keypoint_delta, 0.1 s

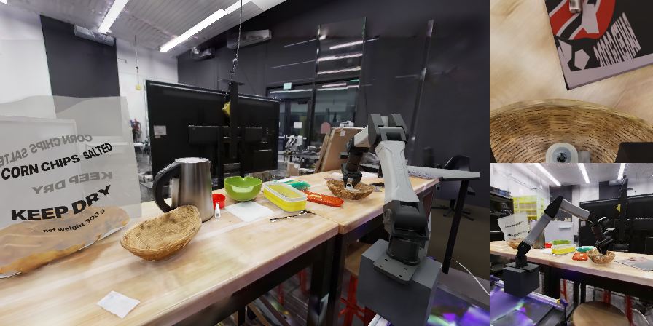R 555 274 951, 14 86 49, 96 -1 -26, 30. Camera 327, 0 17 99, 100 -3 0

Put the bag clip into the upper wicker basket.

R501500501483501503516500494
